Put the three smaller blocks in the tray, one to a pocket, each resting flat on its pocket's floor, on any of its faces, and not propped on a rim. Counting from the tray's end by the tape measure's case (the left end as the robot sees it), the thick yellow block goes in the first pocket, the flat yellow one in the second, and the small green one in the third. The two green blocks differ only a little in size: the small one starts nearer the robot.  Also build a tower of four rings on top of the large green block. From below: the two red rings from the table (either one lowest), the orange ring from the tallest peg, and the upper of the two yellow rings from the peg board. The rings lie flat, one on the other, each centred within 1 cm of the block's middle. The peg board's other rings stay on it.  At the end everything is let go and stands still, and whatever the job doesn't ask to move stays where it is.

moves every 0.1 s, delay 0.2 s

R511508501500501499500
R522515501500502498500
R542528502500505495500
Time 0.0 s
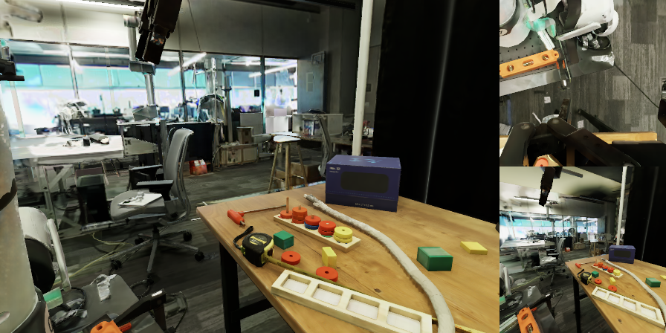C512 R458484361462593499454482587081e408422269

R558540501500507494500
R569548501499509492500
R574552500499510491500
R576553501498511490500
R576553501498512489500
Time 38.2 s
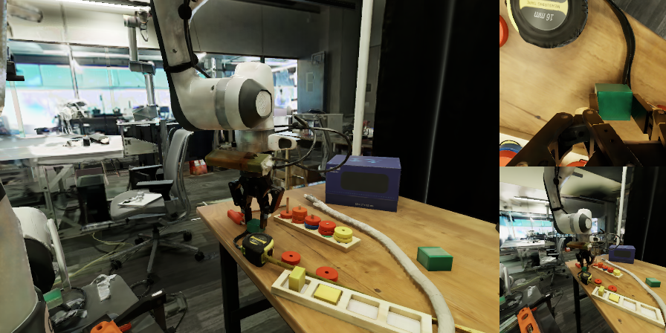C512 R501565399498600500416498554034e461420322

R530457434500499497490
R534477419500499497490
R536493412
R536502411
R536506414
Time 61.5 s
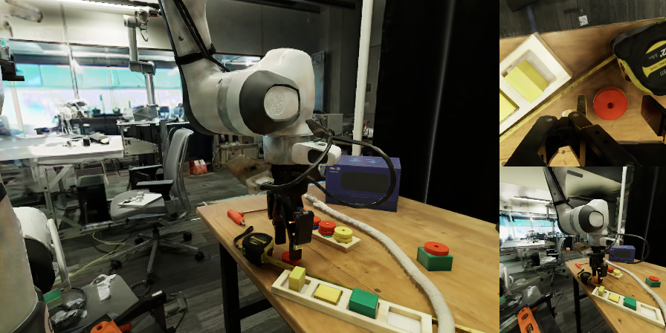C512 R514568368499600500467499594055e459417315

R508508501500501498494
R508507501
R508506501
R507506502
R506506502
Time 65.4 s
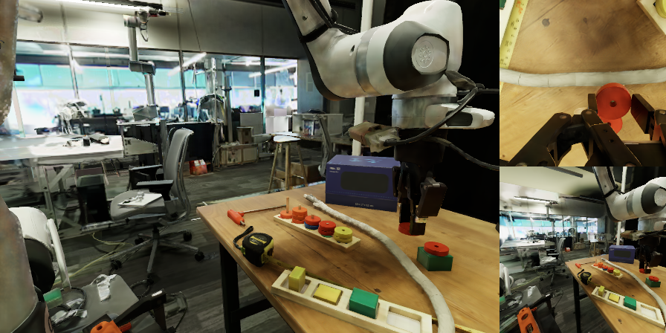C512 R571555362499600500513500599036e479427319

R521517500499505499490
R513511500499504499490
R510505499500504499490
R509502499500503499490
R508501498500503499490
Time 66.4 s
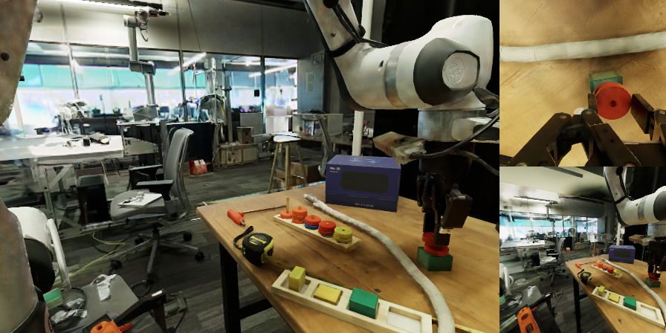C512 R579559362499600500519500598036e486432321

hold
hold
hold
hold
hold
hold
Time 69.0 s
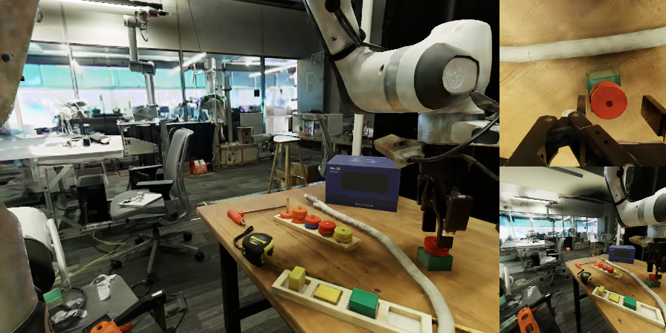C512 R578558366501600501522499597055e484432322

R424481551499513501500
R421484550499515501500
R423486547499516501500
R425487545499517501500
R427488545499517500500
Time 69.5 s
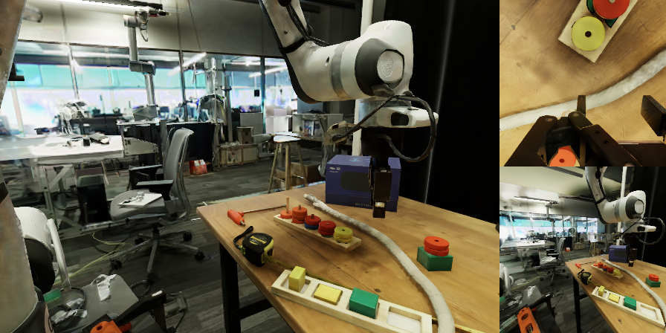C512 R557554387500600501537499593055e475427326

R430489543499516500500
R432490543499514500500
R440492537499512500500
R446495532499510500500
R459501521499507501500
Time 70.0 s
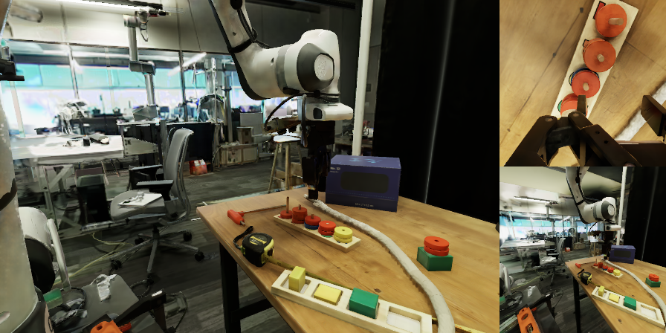C512 R532552408500600501553499585055e467425330

R469507513499505501500
R482506503
R491505498
R496503497
R497502497
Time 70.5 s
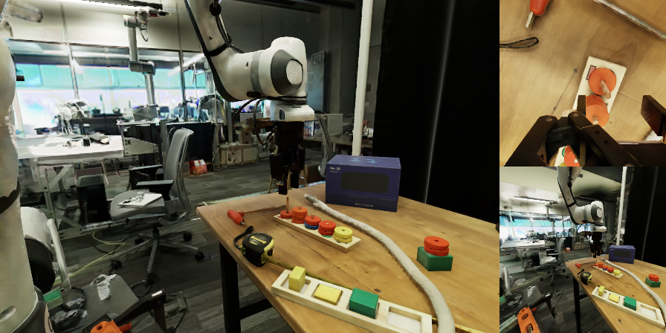C512 R521553415500600500559500581055e463425333

R497501497
R497501497
R498500498
R498499498
R499498499
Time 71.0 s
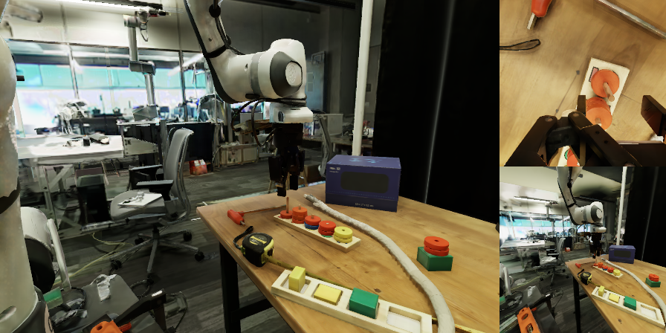C512 R520554415499600500559500581055e463425333

R500498499
R500498499
R500498499
R499498499
R499498499
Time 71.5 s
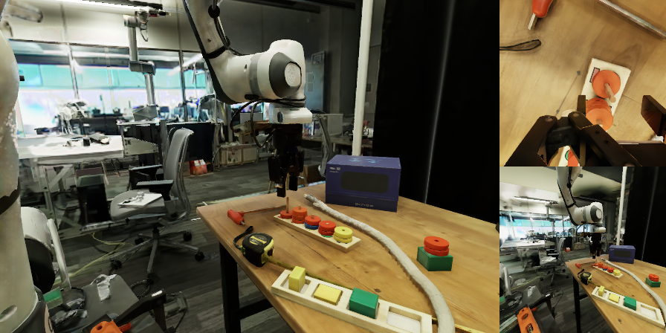C512 R520554415500600500559500581055e463425333

R499498499
hold
hold
hold
hold
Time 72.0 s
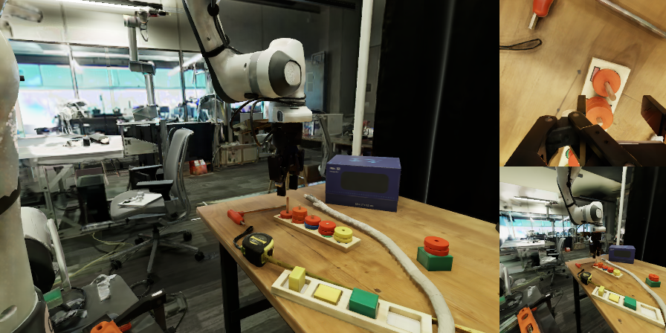C512 R520553414500600500559500581055e463425333

hold
R500511502
R500520502
R501520503
R502523504
R503524505
R503523505
R503522505
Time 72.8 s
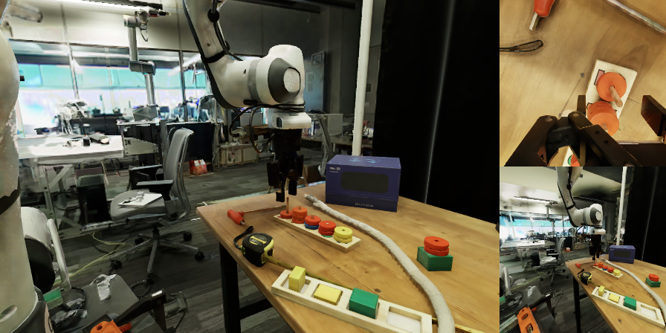C512 R520559414500600500559500581055e464426334

R502519505
R502515505
R503513505
R503513504
R503514504
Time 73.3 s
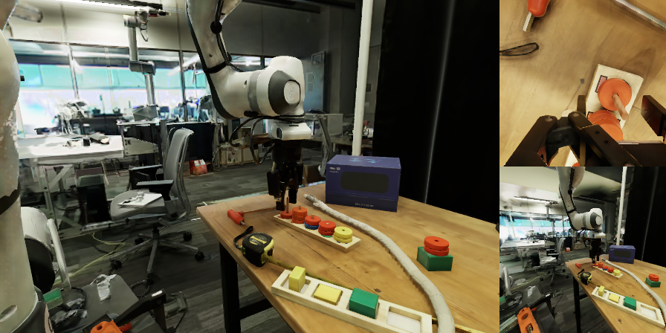C512 R519563414499600500559500581055e466428336

R503515504
R502513504500500500491
R502511505500500500491
R502508505500500499493
R503506505
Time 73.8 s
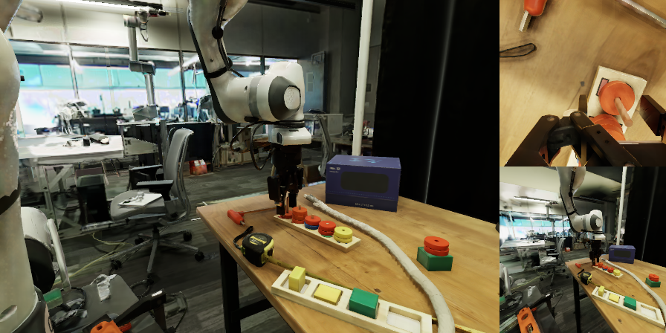C512 R520566414499600500559501581045e466429338

R503506505
R503506504
R503506503
R503504503
R503503502
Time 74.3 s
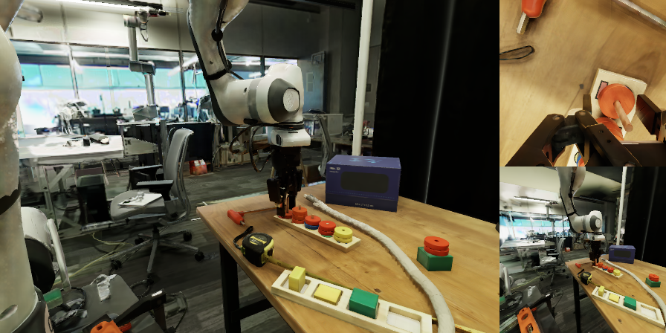C512 R520566414500600500559500581045e466429338

R503503502
R503503502499499500472
R502503501499499500472
R500503499499500501476
R498504497499500501482
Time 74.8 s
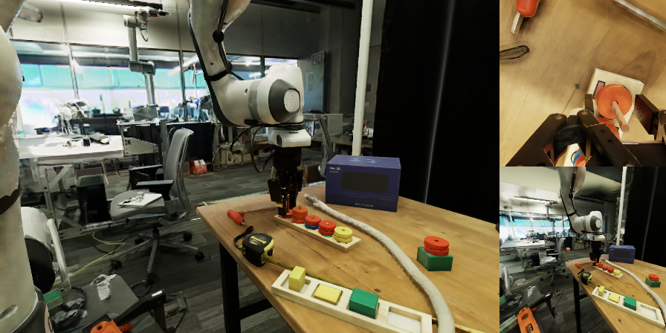C512 R521566416501600501559499581035e467429339

R497506495498500502493
R496506494
R496505494
R496505494
R496505494
R496505494
R496505494
R496505494
R496505494
R496505494
R496505494
R496505494
R496505494
R496505494
R496505494
R496505494
R498500496
R500495499
R500492500498504502519
R501490501499508502519
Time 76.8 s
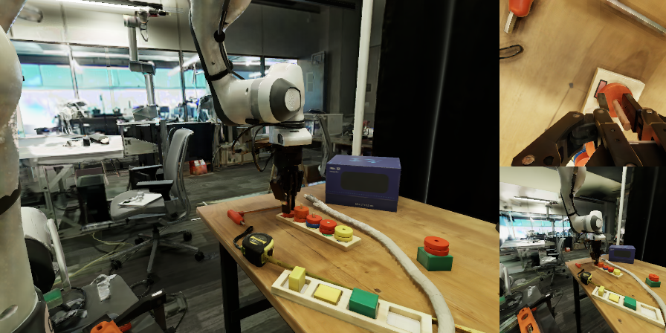C512 R521566416501600501559498581017e467430339

R500489500499511502537
R498489499499513502529
R496490498498510502520
R495491498498506502512
R495492498499503503500
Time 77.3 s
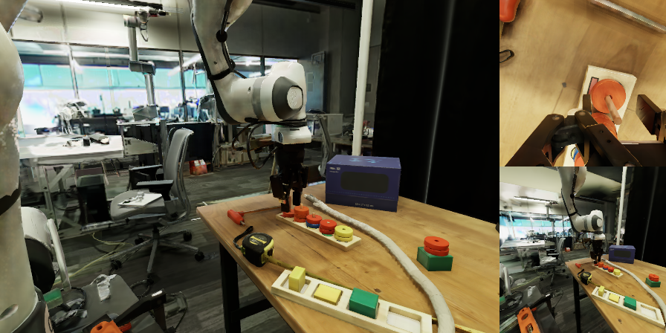C512 R523565417502600501568498574054e467430339

R495493497499501503500
R495493497499501503500
R495493497499501503500
R495493498
R496493498
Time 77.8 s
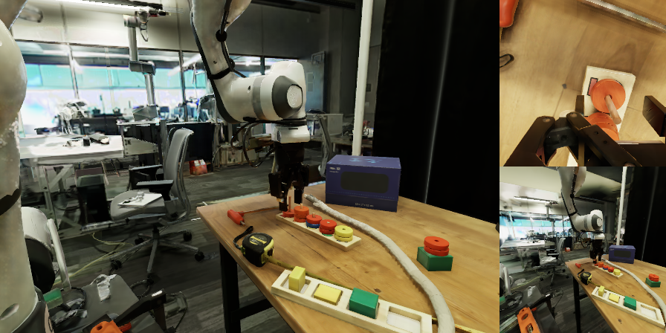C512 R523564417502600500569499572058e466430339

R497494498
R497495498
R498497498
R498499498
R498501498
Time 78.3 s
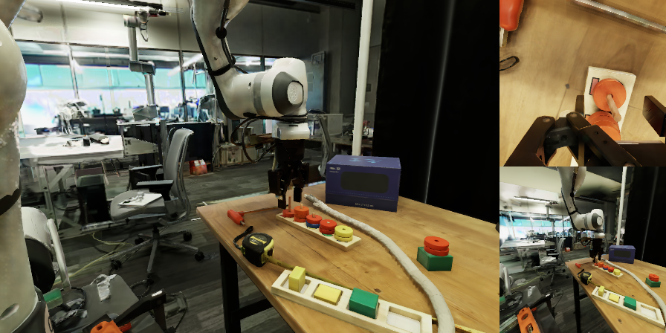C512 R522562417500600500570500571058e466430339

R498502498
R498501498
hold
hold
hold
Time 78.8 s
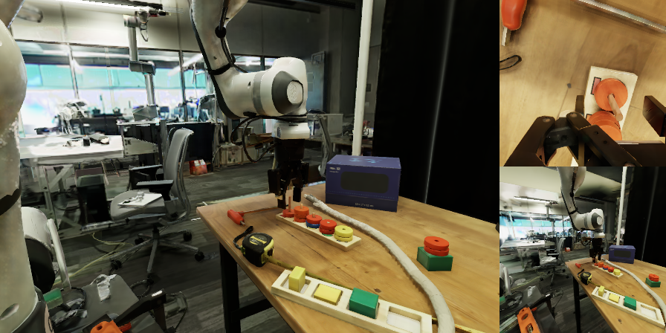C512 R522563417499600499569501572058e466429339

hold
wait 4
R501505502500505499500
R502508502500509499500
R502510503500512499500
R502513503500510499500
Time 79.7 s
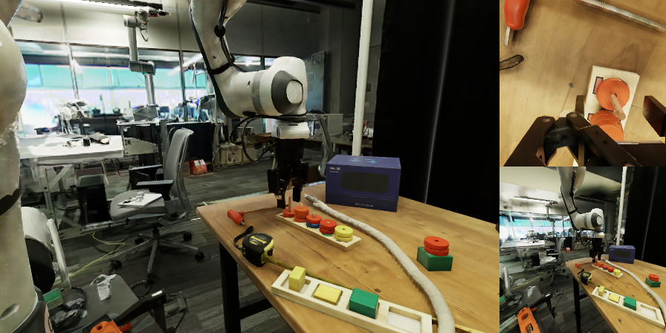C512 R521562416499600499571501571058e466429339

R503515503500508499500
R504516503500506499500
R504515504500505499500
R505512504500504499500
R505509504500504498500
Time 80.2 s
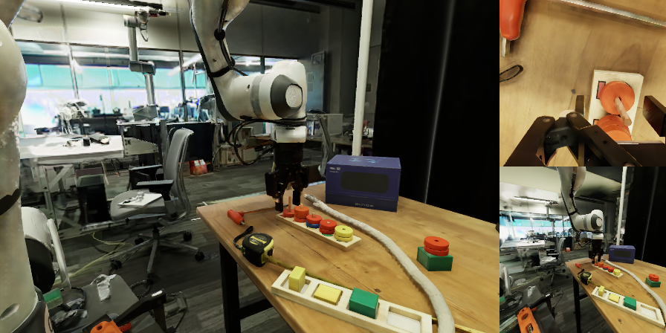C512 R521565416498600500576501565058e466430339

R505507504500503498500
R505506504500503498500
R505506503500503498500
R504505503
R504504502
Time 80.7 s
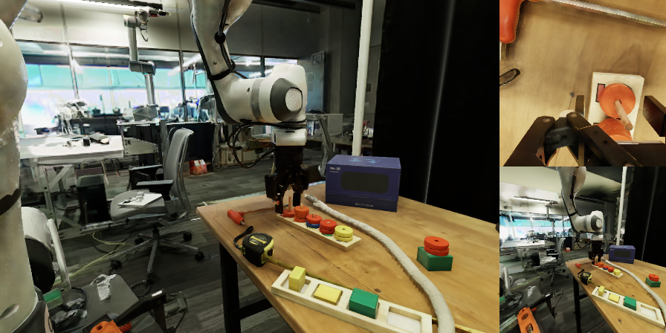C512 R521566416499600500577500564058e466430340

R503502502
R503500502
R503499502
R502499502
hold
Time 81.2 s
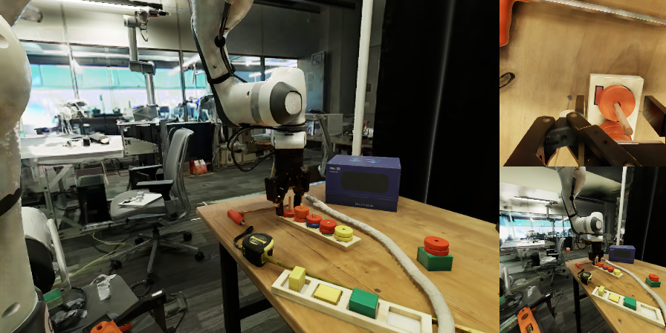C512 R522567417500600501578500562058e467431341

hold
hold
hold
R500500498499499500460
R500499498499499500460
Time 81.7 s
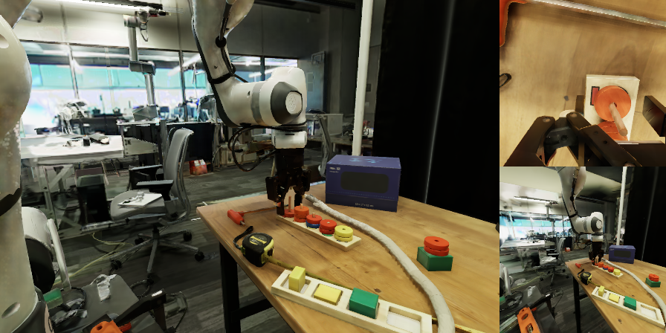C512 R522567417500600501578499563057e467431341

R500499499499499500463
R500499499499500501472
R499499499499500501481
R499500498499500501482
R499500499500500501482
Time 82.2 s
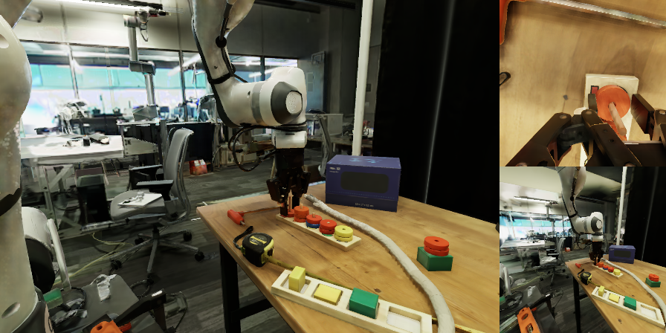C512 R522567417501600500578499563036e467431341

R499500499500500501482
hold
hold
hold
hold
hold
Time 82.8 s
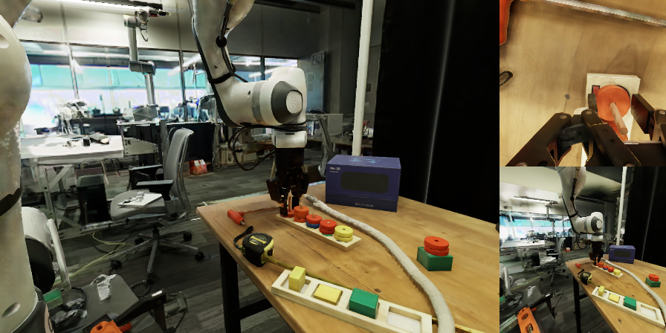C512 R522567417500600500578500563036e467431341

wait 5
R498497499
R496495497
R496489496
R496484496
R496478496
R496474496
R496473496
R496474496
R496478496
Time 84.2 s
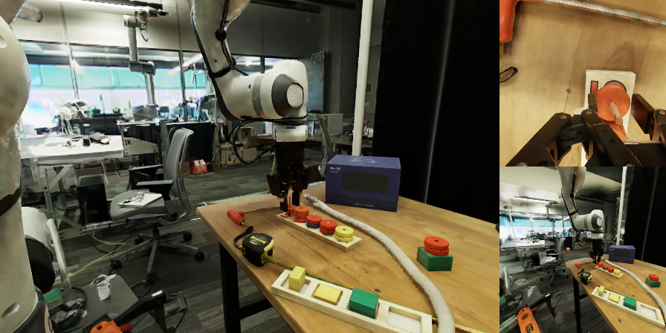C512 R522562417500600499578501563036e466429339

R496481496
R496484496
R496485496
R497484496
R497483497
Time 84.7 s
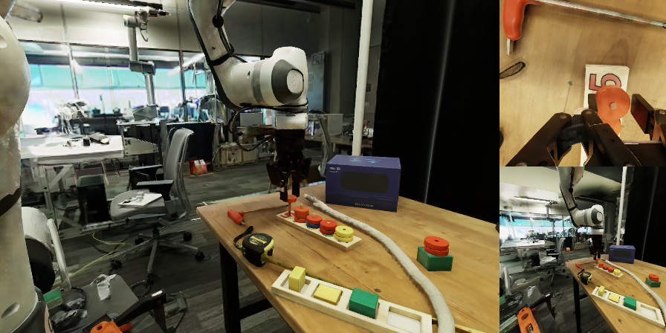C512 R522556417500600500578501563036e464427336

R502478492
R508474487
R524477473500498499490
R537481461500497499490
R548489449500495499490
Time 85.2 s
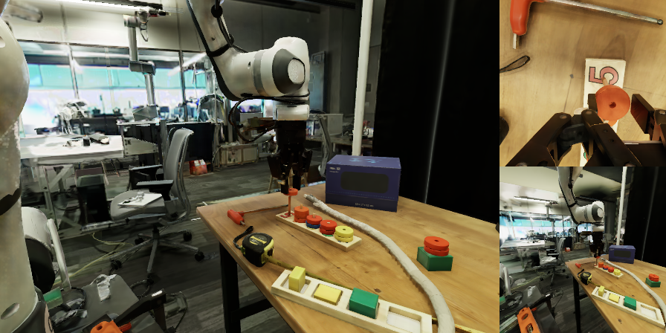C512 R524551415499600500578501563036e464425333

R554496443500495500490
R554500440500494500490
R552502441501494500490
R551503443501493500490
R552505445501493500490
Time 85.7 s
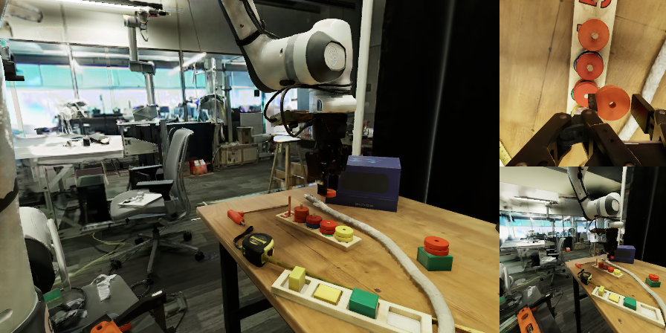C512 R547548393500600499573501568036e468424327

R553506447501493499490
R556507450500493499490
R555508455500494499490
R553509460500495499490
R545512467500496499490
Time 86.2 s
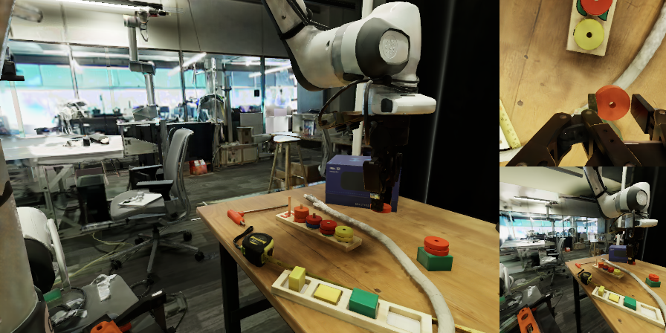C512 R565550373499600500568501573036e474426324

R539514473500497499490
R527516483
R519518491
R511514498
R508509501
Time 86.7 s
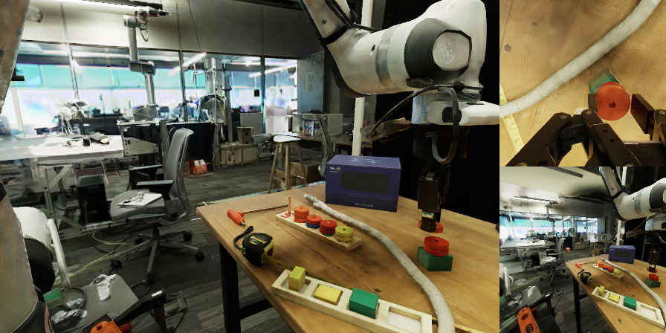C512 R577554362499600500566501575036e481430323

R507504502
R507501502
R507500502
R506500502
R504501501
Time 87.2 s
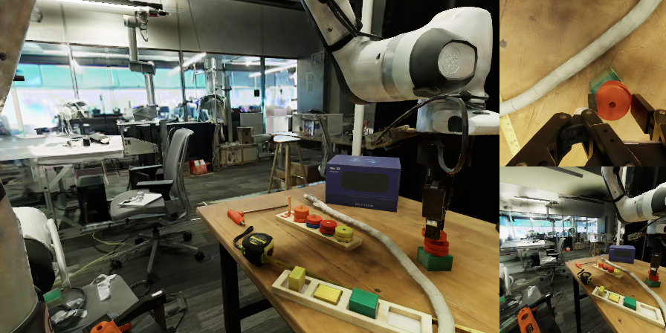C512 R578556362499600500566501575036e483431324

R502502500
hold
hold
hold
hold
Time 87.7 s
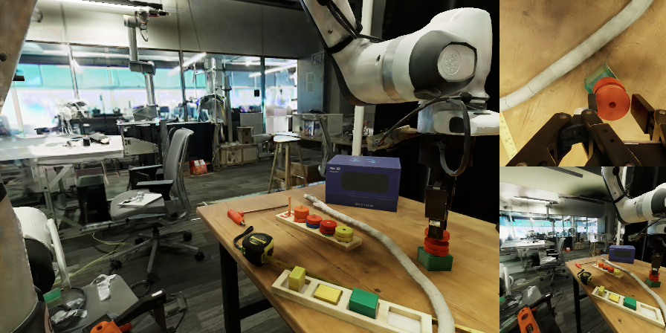C512 R579557362500600500566500576036e483432324

hold
R500501500
R500504500
R500503500500500501519
R500503500500500501519
R500502500500500500519
R500500500500500500511
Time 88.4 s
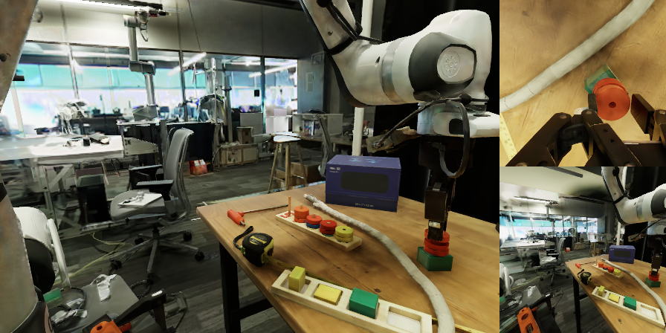C512 R579557362500600500566500575047e484432324

hold
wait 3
R497490502
R494481504
R479477513
R464476521
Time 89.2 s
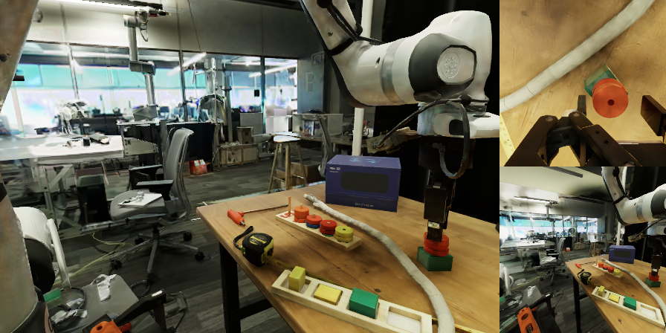C512 R580557363501600500565499576054e483431325

R445484528
R431492532
R428500530498502502500
R431505527
R441508520
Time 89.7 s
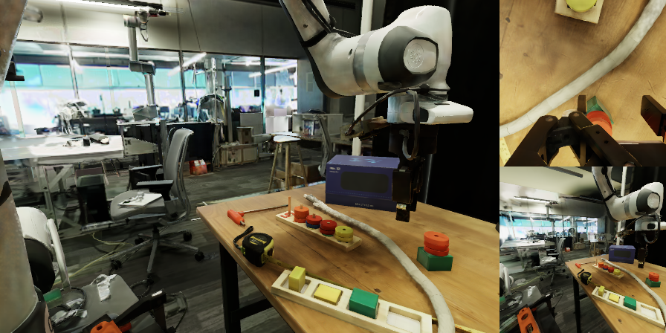C512 R566553376499600501564499576054e477428326

R450510515
R462512509
R471513504
R481508499
R488503496
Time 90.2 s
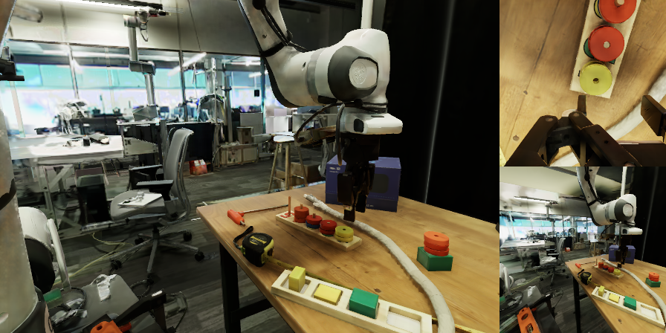C512 R549558385498600501565500576054e471426328

R493499495
R495498495
R494497496
R495496497
R497496498
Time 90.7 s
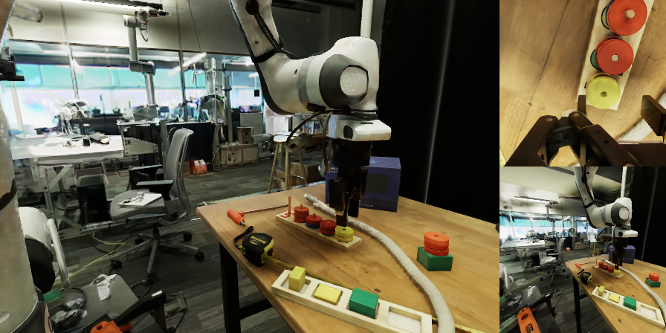C512 R547560384500600500565500576054e470425328

R499497498
hold
hold
R501502500
R501502501
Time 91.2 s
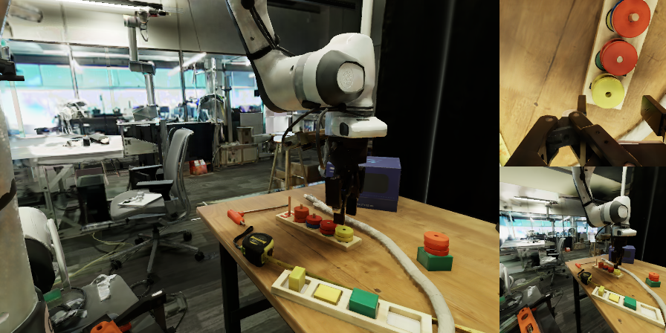C512 R546559383500600500566500575054e469424327

R501502501
R501502501
R501502501
R501502501
R501502501
R501502501
R501502501
R501502501
R502501501
R502500501
R502500502
R502499501
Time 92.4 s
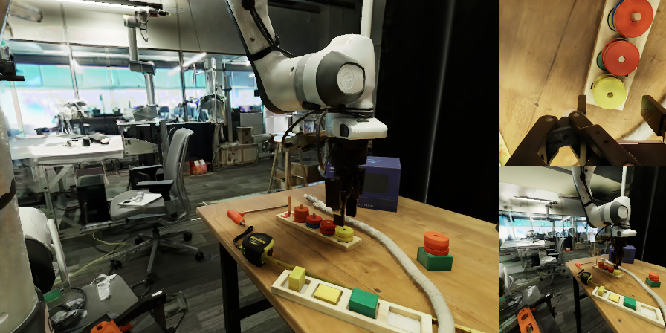C512 R546559384500600500566500575054e470425327

R502499501
R501503501
R500507501
R499510500
R498511500
R498511500
R498510500
R498509500
R498506500501500500491
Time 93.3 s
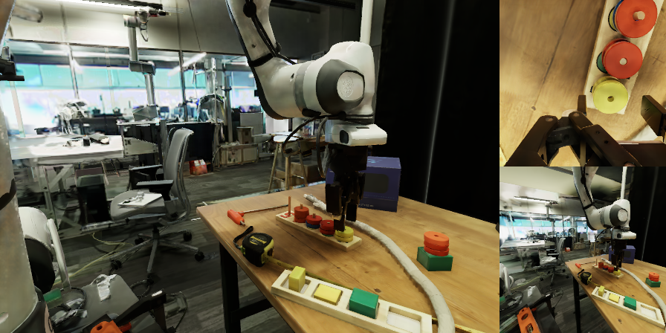C512 R546563383500600499566500575054e471426328

R498503501501500500491
R498501500501500500494
R498500500
R498500500
R497500500
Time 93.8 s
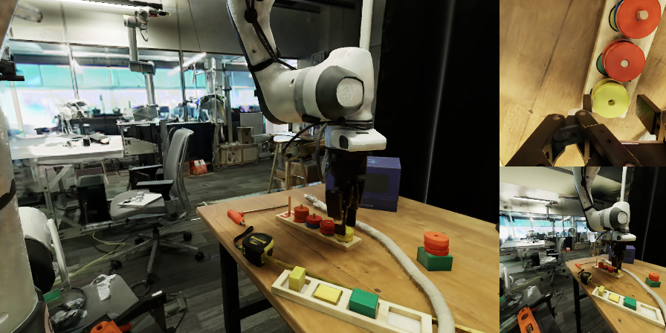C512 R546564384501600500566500575045e472427329

R497500500
R497500500
R497500499
R498500499
R498500499500500501460
R498499500500500501460
R499499500500500501460
R499499499500500500465
R499499499500500500465
R499499499500500500465
